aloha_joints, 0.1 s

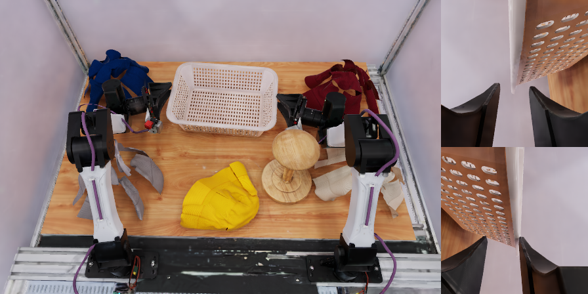R joints 1 130 65 53 -69 -100, 513 -153 91, 34 94 -7, 5 6 100, 37. L joints 7 134 78 41 77 105, 550 218 105, 34 -94 -5, -1 5 -100, 34. Camera -170 13 951, 51 3 -86, 2 -100 -2
[0.126, 2.347, 1.365, 0.721, 1.349, 1.831, 0.39, 0.020, 2.270, 1.140, 0.925, -1.202, -1.737, 0.42]

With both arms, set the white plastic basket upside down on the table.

[0.111, 2.333, 1.344, 0.726, 1.322, 1.835, 0.00, 0.036, 2.257, 1.153, 0.934, -1.195, -1.735, 0.00]
